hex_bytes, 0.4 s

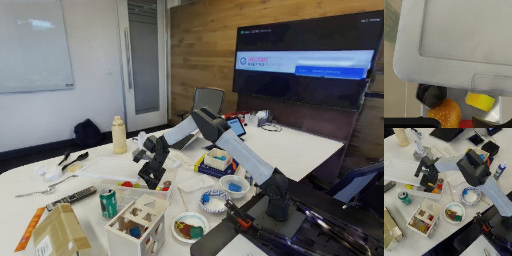R -154 576 775, -42 91 -3, 12 9 99, 74. Camera 649, 1 33 94, 100 -3 0

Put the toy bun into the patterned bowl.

80680F8967D78357E9016
